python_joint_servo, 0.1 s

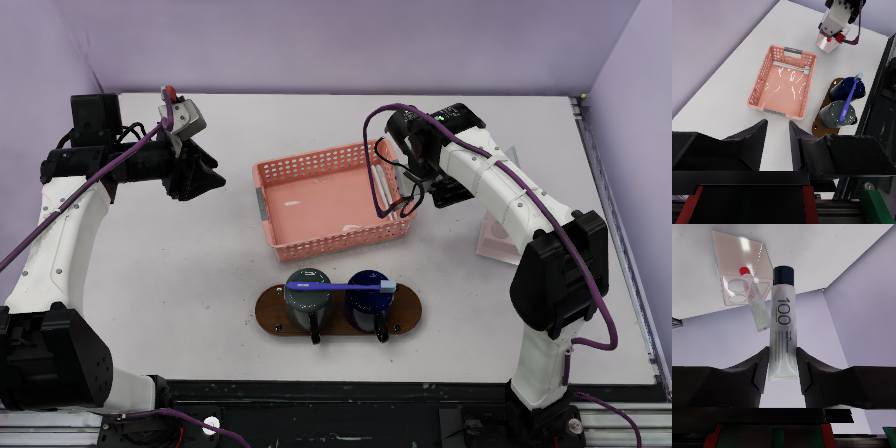R joints 27 108 101 -78 41 -69, 379 -259 221, 37 -55 -75, 93 19 31, 44. L joints 5 82 77 -42 57 42, 351 203 265, 43 -80 -41, -88 -47 0, 34. Camera -167 0 952, 52 1 -86, 0 -100 -1
right.servo_j([0.476, 1.890, 1.763, -1.369, 0.723, -1.206])
right.gripper.move(0.044)
left.servo_j([0.080, 1.438, 1.345, -0.738, 0.990, 0.740])
left.gripper.move(0.034)

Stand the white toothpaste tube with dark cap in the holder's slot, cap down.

right.servo_j([0.484, 1.824, 1.643, -1.345, 0.870, -1.421])
right.gripper.move(0.000)
